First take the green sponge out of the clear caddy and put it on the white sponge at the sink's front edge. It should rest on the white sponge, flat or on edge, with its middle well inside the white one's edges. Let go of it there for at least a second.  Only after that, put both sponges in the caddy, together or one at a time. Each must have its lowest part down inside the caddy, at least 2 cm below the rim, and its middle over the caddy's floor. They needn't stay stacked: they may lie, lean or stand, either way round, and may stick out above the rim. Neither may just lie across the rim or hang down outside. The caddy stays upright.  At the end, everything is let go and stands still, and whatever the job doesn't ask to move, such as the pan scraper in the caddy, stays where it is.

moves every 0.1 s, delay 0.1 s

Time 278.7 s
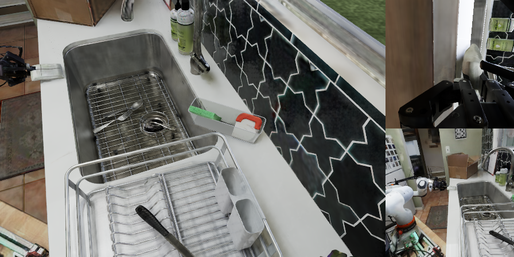C550 R360663457588535532533406513017e249631334

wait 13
R503492501497500507500
R507485502494500515500
R510478504492500523500
R512477505490500529500
R513479506489500533500
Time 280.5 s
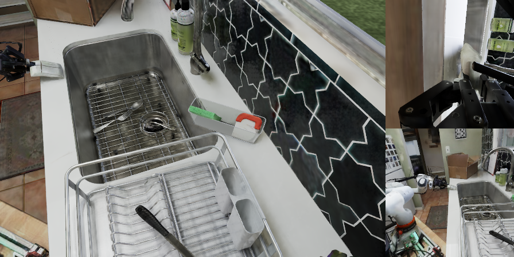C550 R362658457585542531538409517017e250624337

R511483508489499535500
R510483512489497535500
R510482514489496534500
R511480515489495533500
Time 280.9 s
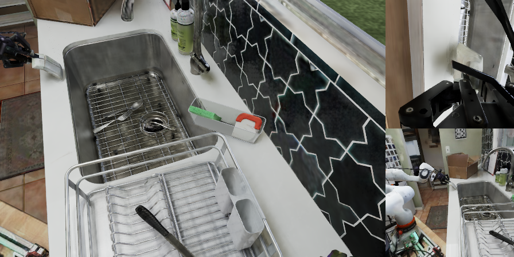C550 R368650457571567524561426526017e257598344

R513478515489494532500
R517476515489493531500
R520474515489493530500
R523473514489492529500
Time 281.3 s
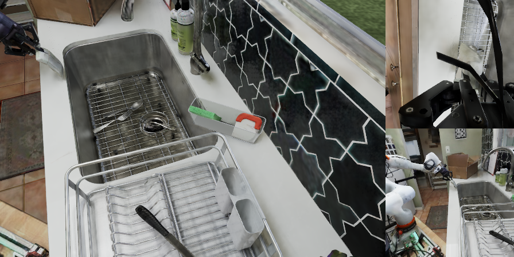C550 R372645458548586517578449537017e271577351

R526471513490492528500
R519476512494493521500
R510482512497495514500
R501489511499497507500
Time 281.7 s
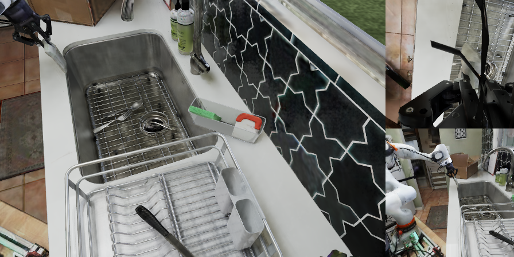C550 R380640459525596510585473546016e289565357

R496493508499499503500
R497495506
R500495504
R503495503
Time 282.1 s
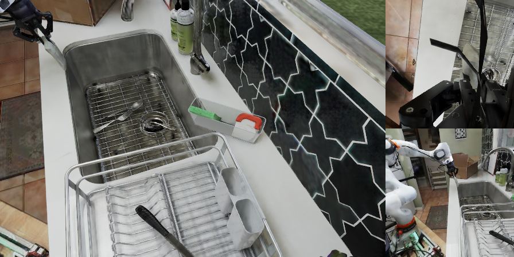C550 R378639461520597511584477549016e294562357

R505495501
R505497500
R502499500
hold
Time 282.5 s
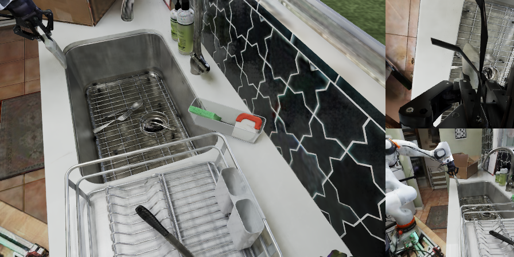C550 R380637461521597510585477548016e295562358

hold
hold
hold
hold
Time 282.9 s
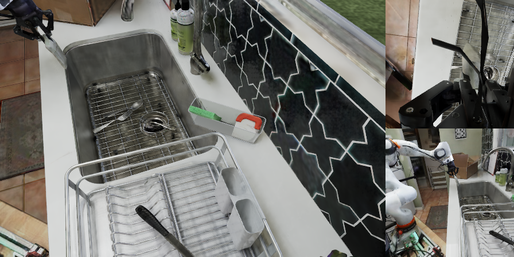C550 R380637462521597510585477547016e295562358

hold
R512498493500497500500
R523496486501495499500
R535494480501493499500
R543493475501491499500
R546495474502490499500
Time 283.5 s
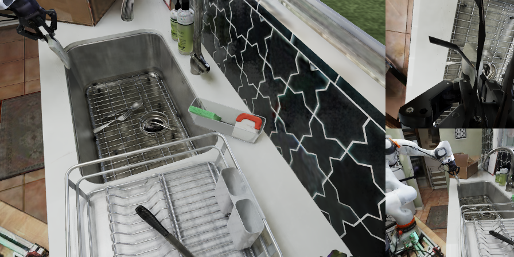C550 R385635458522597510584476549016e297561358

R535498480502491499500
R533499481502491499500
R535499480502490499500
R540498478501490498500
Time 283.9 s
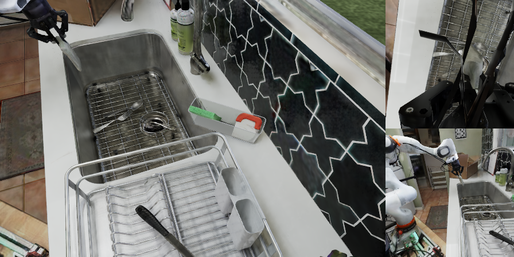C550 R396633452521597512580476554016e302557356

R533499481501491498500
R535499481502491498500
R537499480502491497500
R542498477501490497500
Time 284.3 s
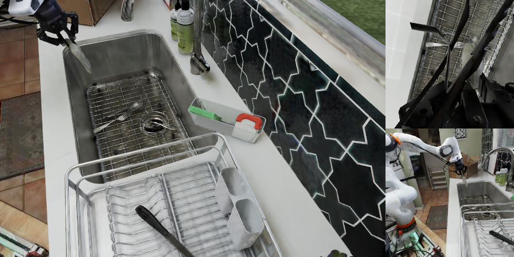C550 R406632447520597514577475559016e307555354

R534499481501492497500
R535499481501492498500
R537499480501491498500
R542498478501491497500
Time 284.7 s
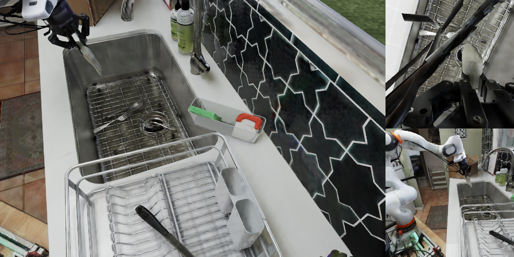C550 R417631441521597515573474564016e313552353

R534498483502492497500
R535498483502492498500e525492488
R537497483501491498500e529492486
R541496481501491497500
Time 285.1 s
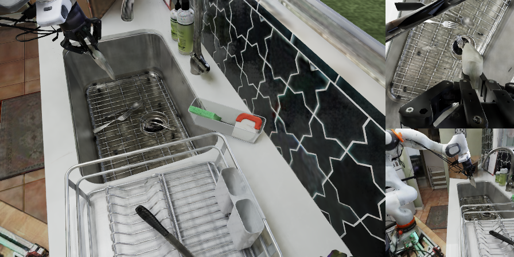C550 R427630435521596517569473568016e320550351

R534496486502492498500
R535496487502492498500
R537496486502492498500
R542496484501491498500
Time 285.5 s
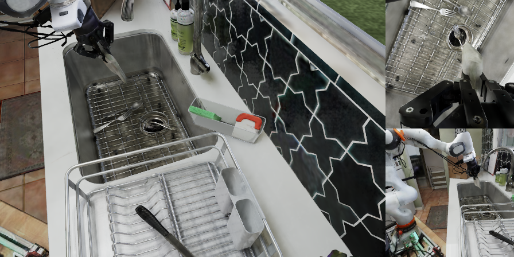C550 R438629429521596518565472571016e328549347

R533497489502492498500
R534497490502492499500
R536498489502492498500
R540498487502491498500
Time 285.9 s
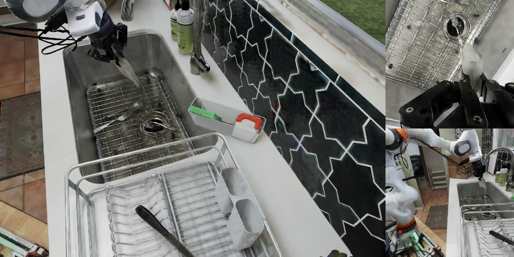C550 R449628423521596519561472574016e339548341

R532498492504493499500
R532499494505494501500
R534500494505494501500
R538500492503494500500e543513477
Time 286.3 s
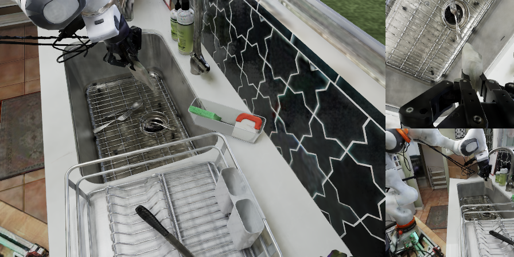C550 R461627417522595520556471578016e352549331

R528503495502494501500e532511486
R528504495501494501500
R529502493500492500500
R535500489499492500500
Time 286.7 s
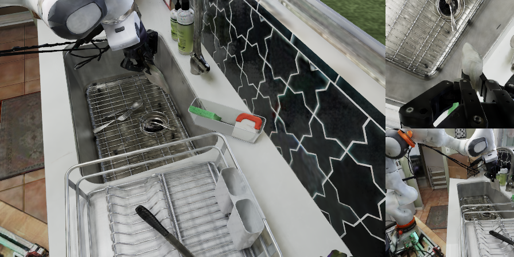C550 R472627412522595524554468578016e363552324

R528501492499492500500
R530502492500492500500
R532503492500492500500
R537502490499491500500
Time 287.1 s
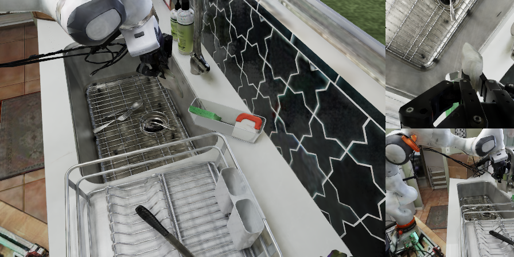C550 R482627407522594525551467579016e371556321

R529502494499492500500
R531502495500492500500
R534502495500492499500
R537500493499491499500e526521509
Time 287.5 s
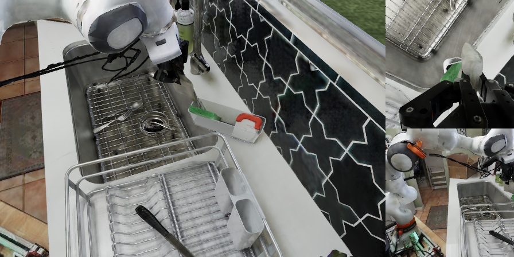C550 R493627402521594526549467581016e379562319

R530500496499492499500e522518511
R527500498499492499500
R522499501499492499500
R520498501499493499500
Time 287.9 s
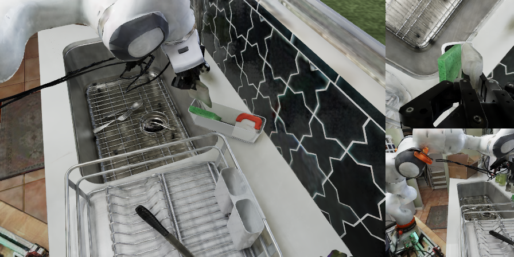C550 R503628397520594527546466582016e386567319

R517498502499493499500
R514498503498494499500
R511498504498494499500
R509498505498494498500
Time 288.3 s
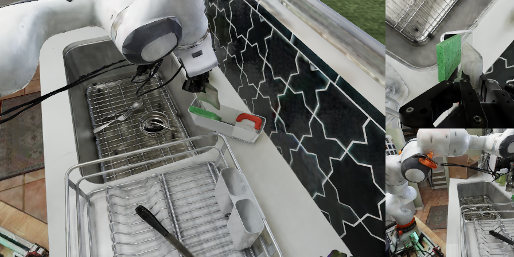C550 R509628395519594528544466583016e390572319

R508497505498494498500
R507497505498494498500
R507497505498494499500
R505498506498494499500
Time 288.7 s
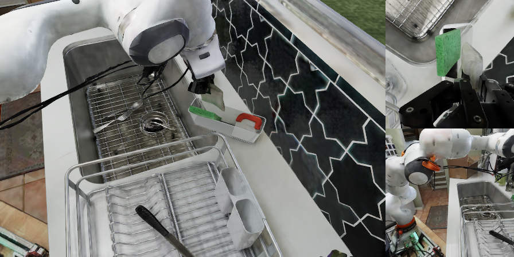C550 R512628394519594528543466584016e392574320

R502498507498495498500
R500498508498495498500
R498497509498495498500
R497497509498495498500
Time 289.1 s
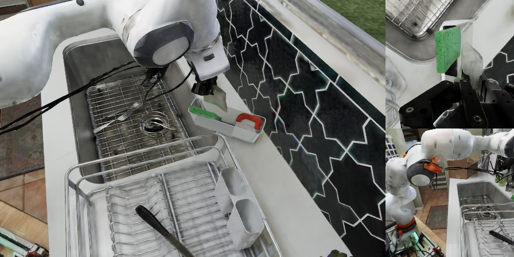C550 R513628393519594529543466584016e393576321

R497497509498495498500
R497498507498496499500
R497498504498498499500
R498498500
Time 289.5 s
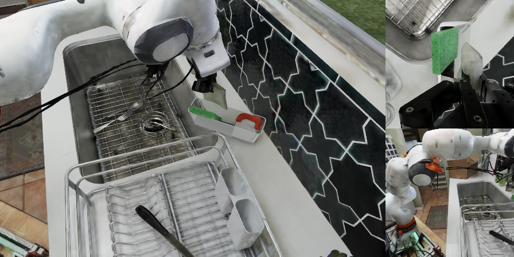C550 R513628396519594528539466585016e394576322

R498498498
R498497496
R497498497
R497498499
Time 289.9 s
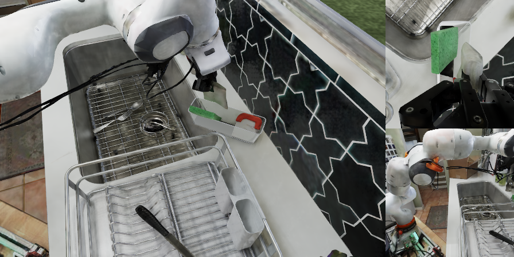C550 R513628396520594527539467586016e393576323

R497499500
R497501500
R498502500
R498502500
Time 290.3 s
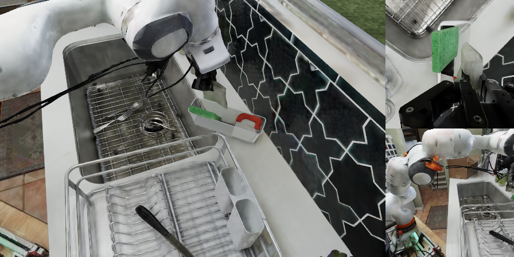C550 R513627396520594527539467586016e393575323

R498502500
R498502500
R499501500
hold
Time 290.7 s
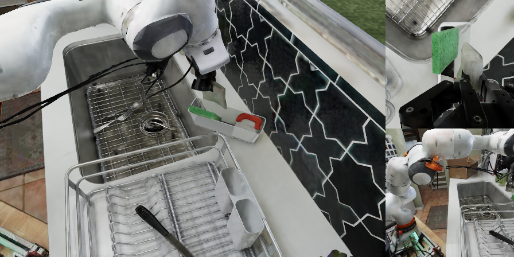C550 R513628396519594527539467586016e393575323

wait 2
R498505502
R497511506501500499500
R497516508502500499500
R498517509503501499500
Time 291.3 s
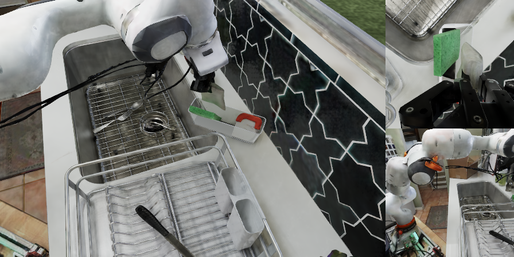C550 R512629396519594527539468586016e393575322

R499513507503501499500
R500510506503501498500
R500507506503502498500
R500506506503501498500
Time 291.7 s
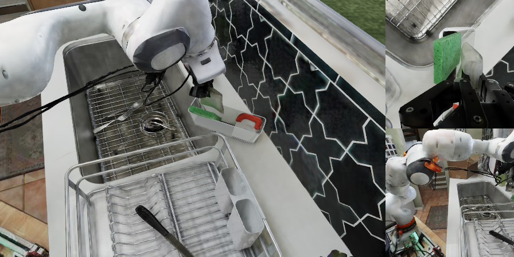C550 R512634397519594528538466586016e393575321

R500506507503501498500
R500506507503501498500
R500506508504501499500
R500503507503501499500
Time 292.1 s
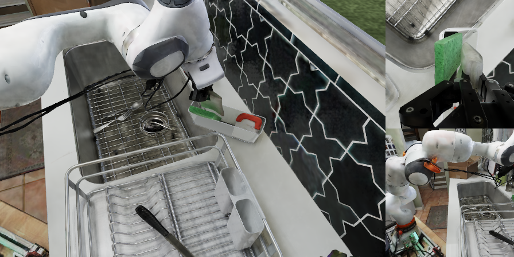C550 R511637397520593530538465586016e392574320

R500499507503501499500
R501497507503501499500
R501496508503501499500
R501495508
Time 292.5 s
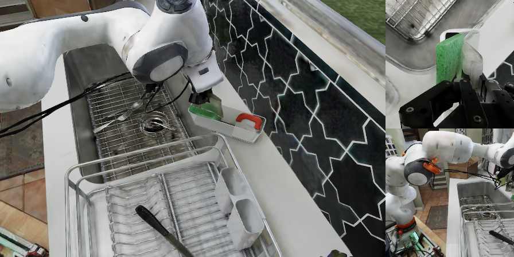C550 R511639397520593530538464585016e392574320

R501495508
R501496507
R501498504
R501500502
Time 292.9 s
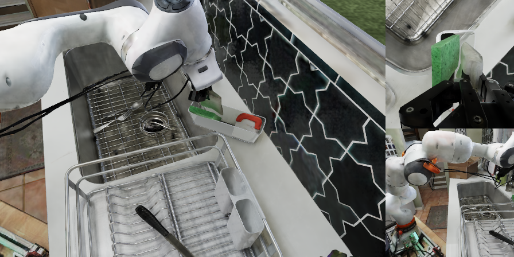C550 R511637399521592532538462584016e392574319

hold
hold
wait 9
R501504500501500499500
R501506499502500498500
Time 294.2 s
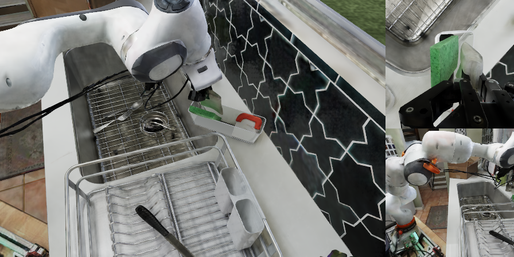C550 R511637399521592532539462584016e392574319

R500509498504500498500
R499510496504500498500
R498510496504500498500
R497509496504499498500
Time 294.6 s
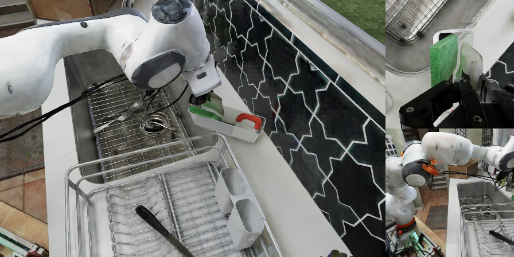C550 R512640399524591535539458582016e392574317

R496508497504499498500
R495507498505498498500
R495504498503498499500
R495502499502498500500
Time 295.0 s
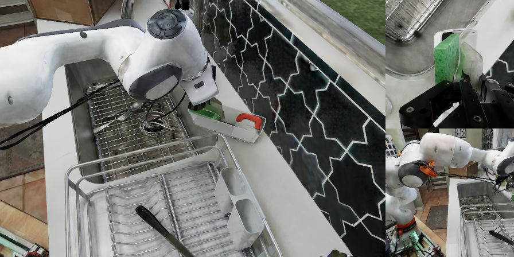C550 R512642398526589539538454580016e392574314

R496500500
R497499501
R497499501
R498499500
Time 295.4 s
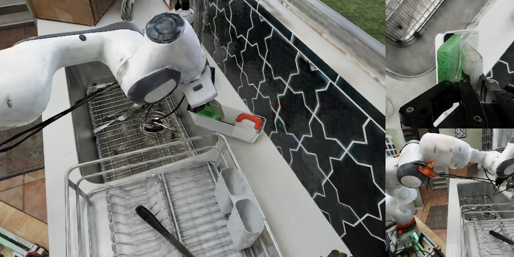C550 R512643398526588539538453580016e391574313

R498499499
R499499499
R499499498
hold
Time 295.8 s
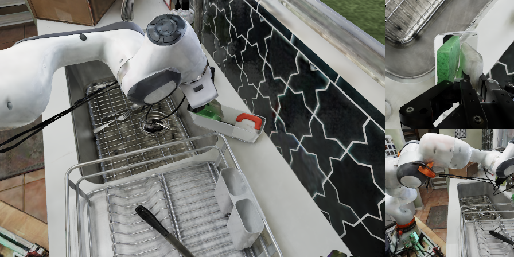C550 R511643398525588541537452580016e391574313

hold
hold
hold
hold
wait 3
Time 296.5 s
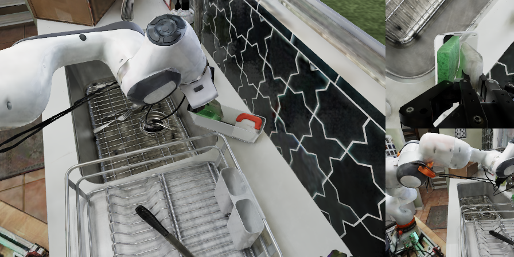C550 R511643398525588541537452580016e391574313

hold
hold
hold
hold
R501500501500500500509
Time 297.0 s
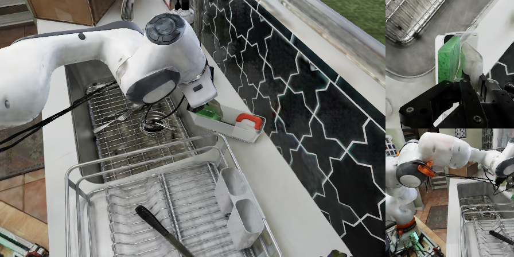C550 R511642398525588540537453580016e391573313

R502500502500500500509
R502499505500500500520
R503499506500500500513
R503499506500500500511
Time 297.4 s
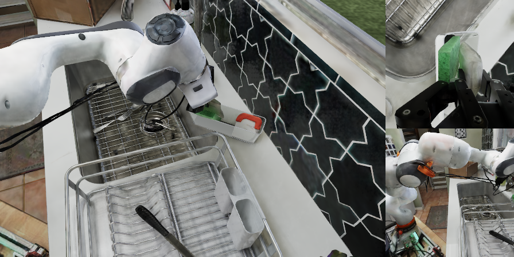C550 R511642398525588540537453580031e391573313

R504499506
R504499505
R504499504
R504498504
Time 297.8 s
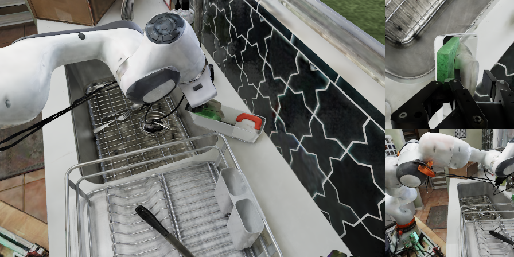C550 R511642398525588540536453580037e391573313

R505498504
R505498503
R504499503
R503500502
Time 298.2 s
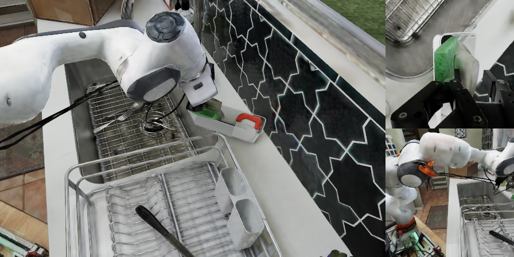C550 R511642399526588540536453580037e391574314

R501501501
hold
R500502500
R500502500
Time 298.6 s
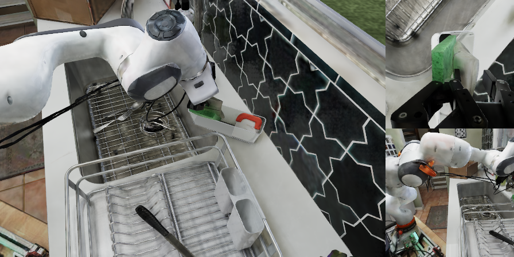C550 R512642399526588540536453580037e391574314

hold
hold
hold
hold
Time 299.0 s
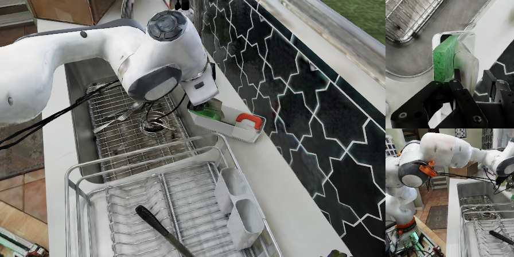C550 R512642399525588540537453580037e391574314

hold
hold
hold
hold
hold
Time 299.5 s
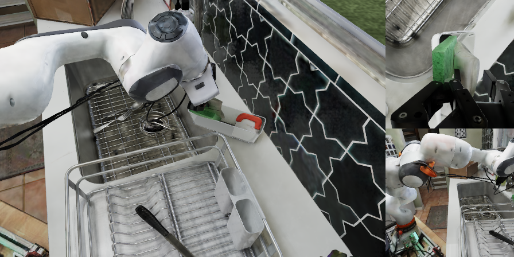C550 R512642399525588540537453580037e392574314

hold
hold
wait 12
R498494496
R496488492
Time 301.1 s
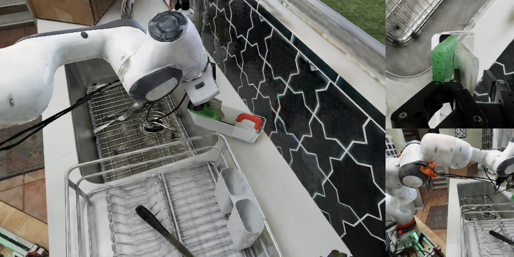C550 R512642399525588540537453580037e392574314

R494482489
R493479487
R490475486496500500515
R487472487493500500515
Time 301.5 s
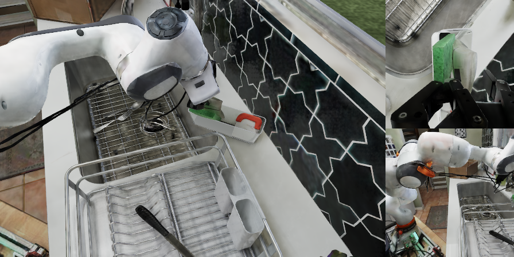C550 R512638397525588541537452579038e391573312

R483462488488501500540
R480453489483502501539
R484462492486503500536
R490473495490502499530
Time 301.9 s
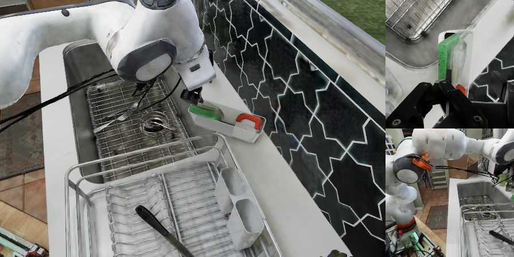C550 R508629394523591534538460583063e387569314

R496488495494502498520
R500498493496501499511
R502502493497501499500
R502501495497501499500
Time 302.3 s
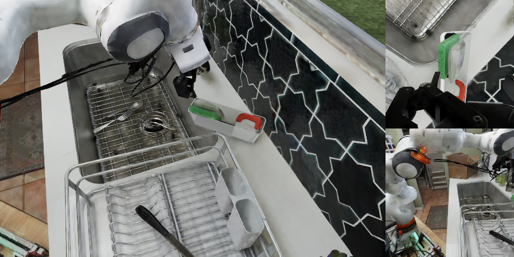C550 R506624394524593529539464585088e385567317

R500499498
R499496500
R499495501
R499496500
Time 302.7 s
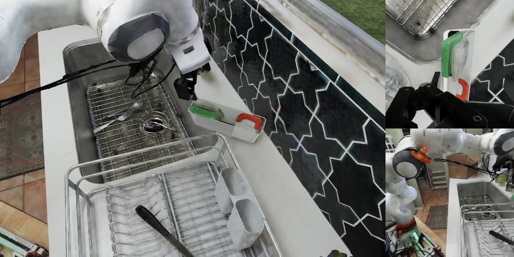C550 R506624393525593526539465585088e384566318

hold
hold
R499503501
R499503501
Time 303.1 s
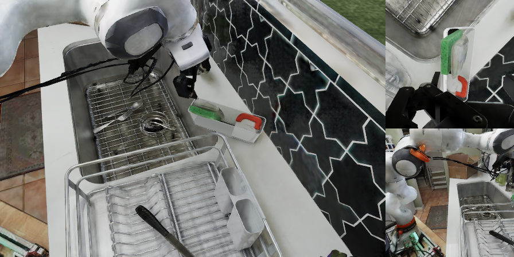C550 R506623393526593525539466586088e384565318

R499503502
R498503502
R499503502
R499502502
hold
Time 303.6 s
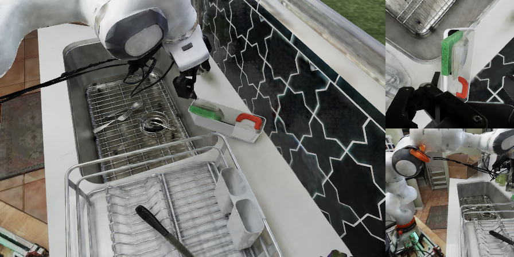C550 R506624393525593526539466585088e384565318

hold
hold
hold
hold
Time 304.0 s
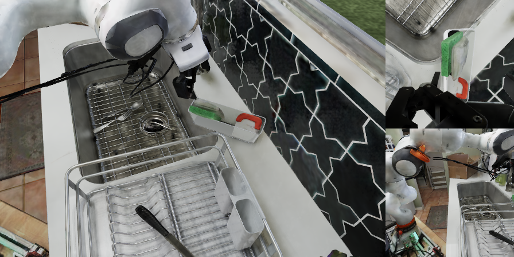C550 R506624393525593526539466585088e384565318

hold
hold
hold
hold
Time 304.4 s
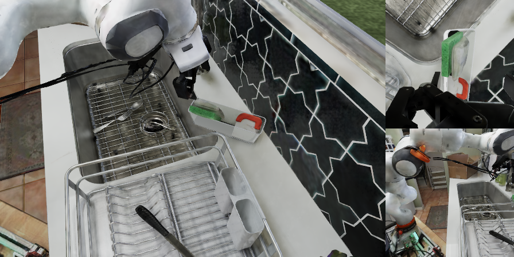C550 R506624393525593526539466585088e384566318

hold
hold
hold
hold
